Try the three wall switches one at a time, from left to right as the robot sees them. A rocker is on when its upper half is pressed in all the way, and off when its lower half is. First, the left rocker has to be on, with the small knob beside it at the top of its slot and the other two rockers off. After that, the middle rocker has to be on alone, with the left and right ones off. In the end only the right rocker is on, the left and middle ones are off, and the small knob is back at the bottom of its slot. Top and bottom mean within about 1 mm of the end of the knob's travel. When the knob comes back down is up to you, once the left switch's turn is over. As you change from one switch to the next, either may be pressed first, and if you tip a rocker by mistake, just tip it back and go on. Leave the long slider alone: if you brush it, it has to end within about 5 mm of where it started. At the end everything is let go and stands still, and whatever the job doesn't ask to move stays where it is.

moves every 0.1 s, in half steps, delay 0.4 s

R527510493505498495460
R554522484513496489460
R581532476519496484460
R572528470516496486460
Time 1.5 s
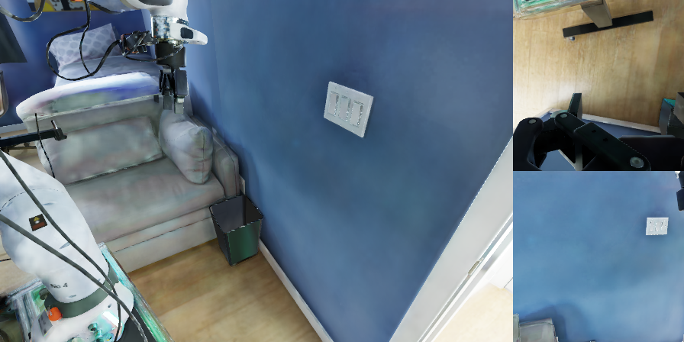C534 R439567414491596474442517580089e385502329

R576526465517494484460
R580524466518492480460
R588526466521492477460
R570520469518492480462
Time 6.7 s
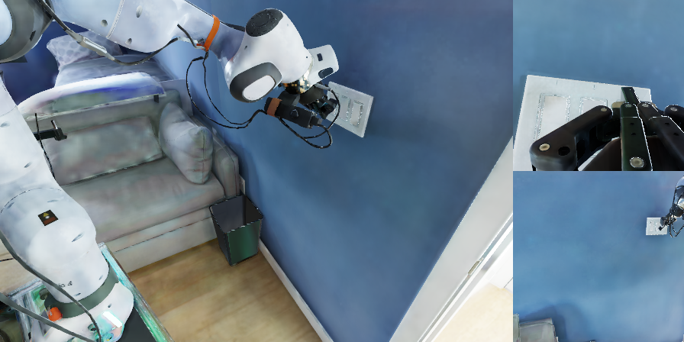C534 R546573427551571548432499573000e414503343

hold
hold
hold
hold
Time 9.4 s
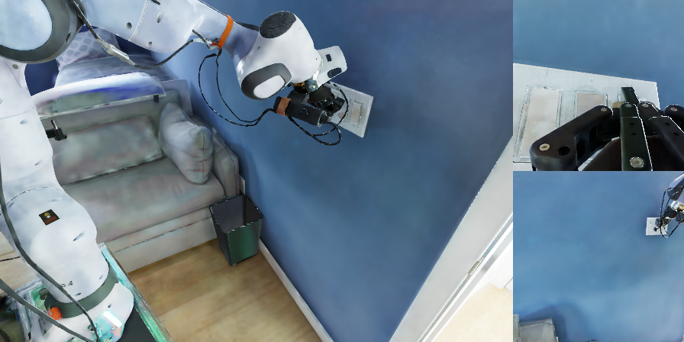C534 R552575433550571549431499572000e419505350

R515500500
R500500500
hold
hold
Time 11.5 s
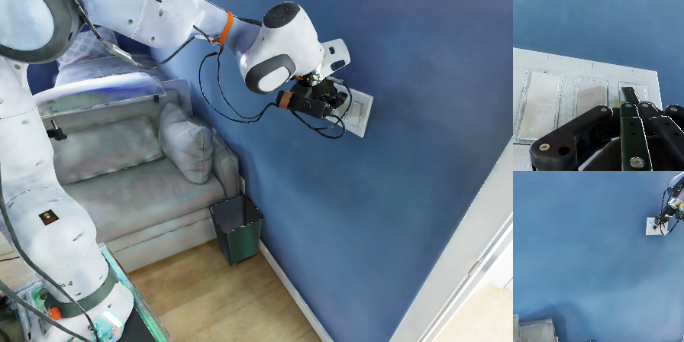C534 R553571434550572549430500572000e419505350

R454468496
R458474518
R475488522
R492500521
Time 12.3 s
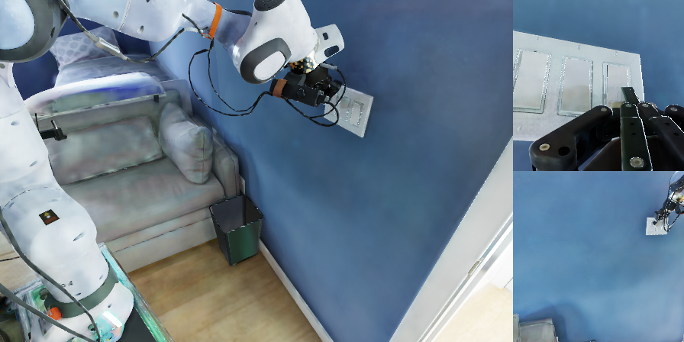C534 R548564436550571549430499571000e416504347

R517500505
R517500505
R518500503
R518500503
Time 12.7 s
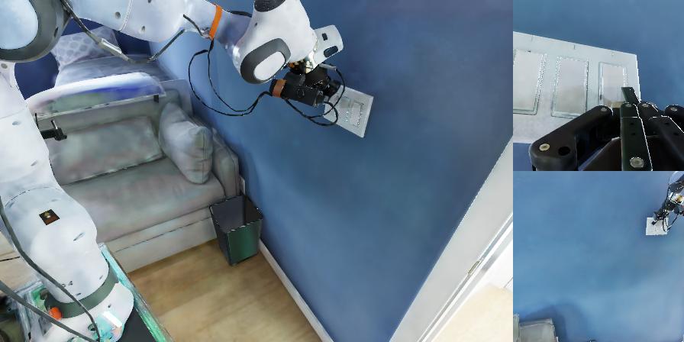C534 R549565437550571549430500571000e417504348

R518498503
R518498503
R497500489
R480500480
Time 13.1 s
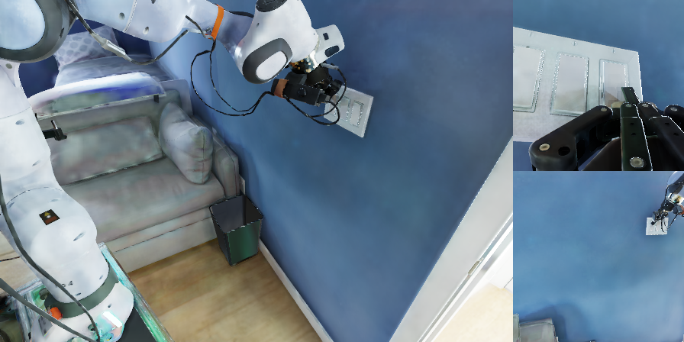C534 R550565438550571549430500571000e417504349

R468500473
R459500468
R464502463
R475502462
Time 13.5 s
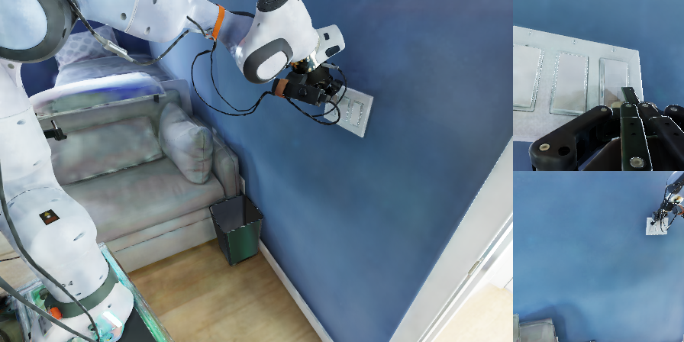C534 R550565438550571549430500571000e417504349

R483504462
R491506464
R500506469
R505506474
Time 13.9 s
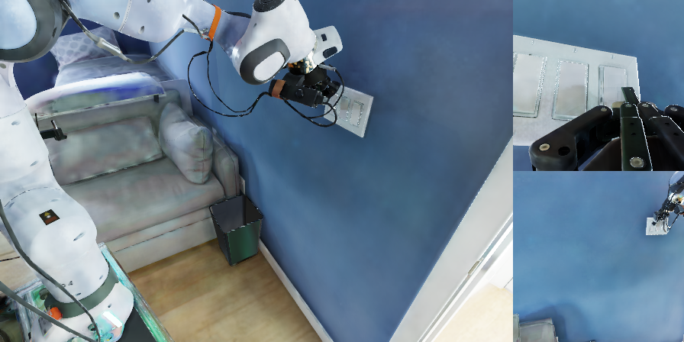C534 R548565436550572549430499572000e416504347

R504504478
R504504485
R504504486
R503504488
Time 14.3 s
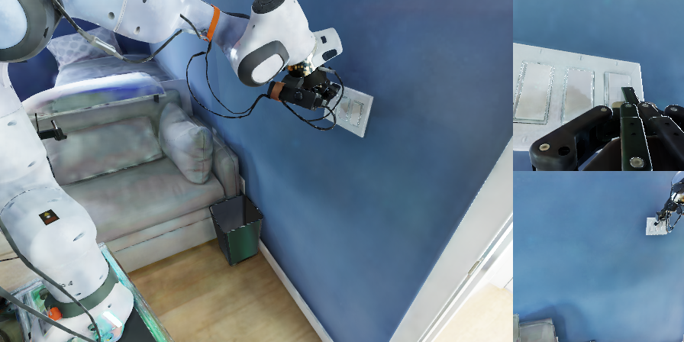C534 R548566433550572548431499572000e415503346

R505504489
R505504489
R505504489
R505504491
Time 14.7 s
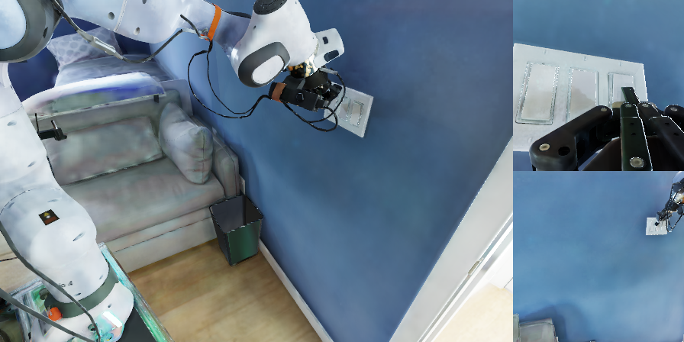C534 R548566432550572549431499572000e415503345

R505504491
R505504491
R502504492
R499502496
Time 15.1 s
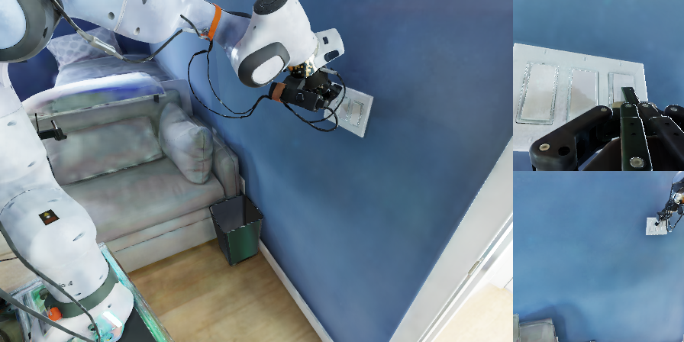C534 R548566432549572549431499572000e415503345

hold
hold
R498498501
R498498501
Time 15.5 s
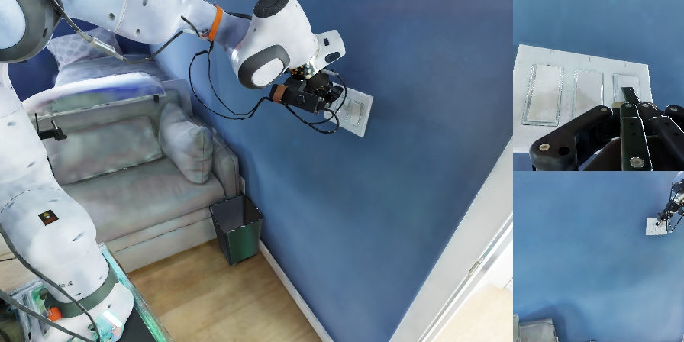C534 R549567431550571549431499572000e415503345

R498498501
R498498501
R498498501
R498498501
R498498501
R498498501
R498498501
R498498501
R498498501
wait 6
R503500503
R509500505
R514500508
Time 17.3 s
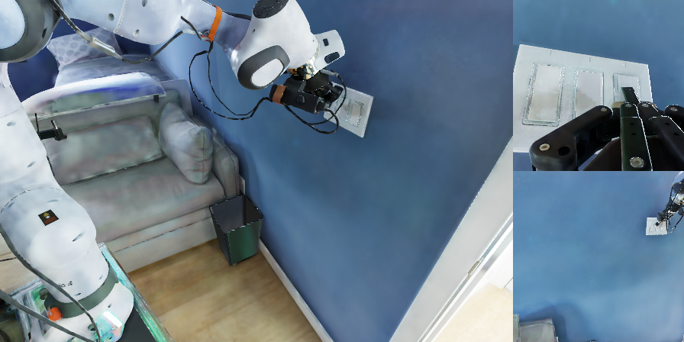C534 R549567431551571549431499573000e415503345

R516500509
R520500512
R522500512
R524502513
R525504513
R525506513
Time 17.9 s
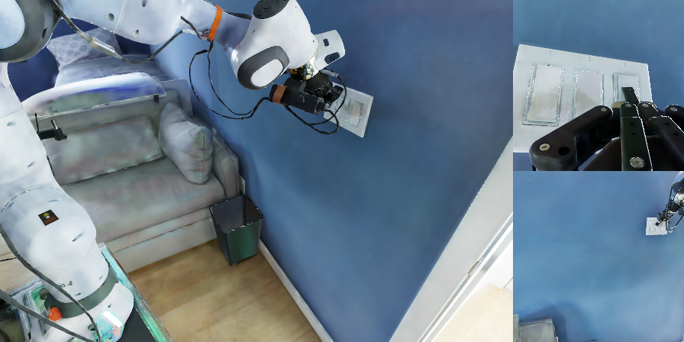C534 R549566431551571549431499572000e415503345

R527506514
R527506514
R527504514
R528504512
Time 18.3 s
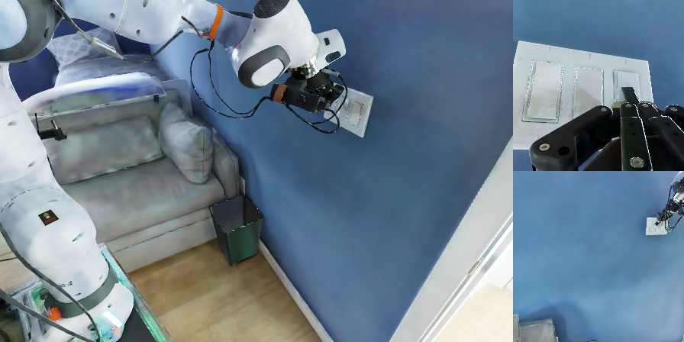C534 R549566432551570550431499572000e416503346

R528506512
R528506512
R528506510
R528506510
